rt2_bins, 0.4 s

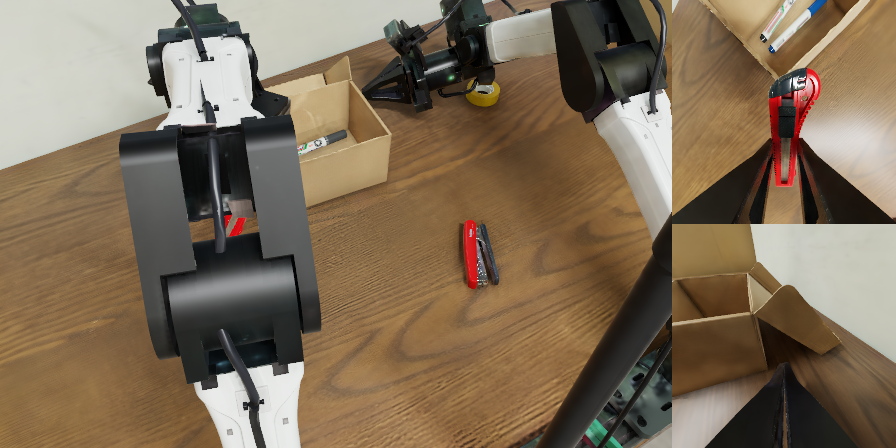R 593 -197 53, 39 87 -29, 91 -41 -1, 0. L 414 94 142, 24 -19 -95, -77 -63 -7, 25. Camera -93 260 694, 56 -32 -76, -50 -87 0

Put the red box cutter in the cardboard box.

0 128 128 128 128 128 128 255 154 104 140 118 114 122 255
